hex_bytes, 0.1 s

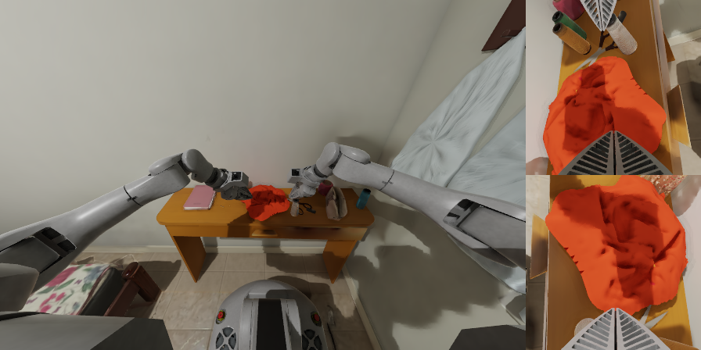R 142 491 574, -28 86 42, 7 -42 91, 0. L -62 464 540, 48 76 44, -1 50 -87, 0. Base. Camera 626, 0 54 84, 100 0 0

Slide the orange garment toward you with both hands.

800800800800800800FFF800800800800800800FFF83E8047FF
